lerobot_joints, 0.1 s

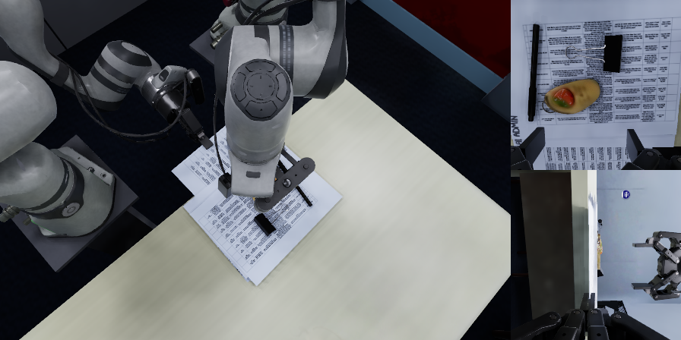R joints -5 -73 140 -132 -11 118 56, 94 0 6, 99 -11 0, 0 0 100, 2. L joints -26 1 -25 -153 -5 150 -41, 254 -13 89, -6 0 -100, -10 -99 1, 88. Camera 426 -185 755, -25 27 -93, 73 68 0
{"right_j1.pos": -5.0, "right_j2.pos": -73.0, "right_j3.pos": 140.0, "right_j4.pos": -132.5, "right_j5.pos": -10.5, "right_j6.pos": 118.5, "right_j7.pos": 55.5, "right_grip.pos": 2, "left_j1.pos": -25.6, "left_j2.pos": 0.6, "left_j3.pos": -24.8, "left_j4.pos": -152.6, "left_j5.pos": -5.1, "left_j6.pos": 150.1, "left_j7.pos": -40.7, "left_grip.pos": 100}

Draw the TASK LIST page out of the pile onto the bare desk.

{"right_j1.pos": -5.5, "right_j2.pos": -73.1, "right_j3.pos": 140.0, "right_j4.pos": -131.9, "right_j5.pos": -10.3, "right_j6.pos": 117.8, "right_j7.pos": 55.3, "right_grip.pos": 0, "left_j1.pos": -24.2, "left_j2.pos": 3.2, "left_j3.pos": -22.3, "left_j4.pos": -149.6, "left_j5.pos": 7.1, "left_j6.pos": 153.9, "left_j7.pos": -48.1, "left_grip.pos": 100}
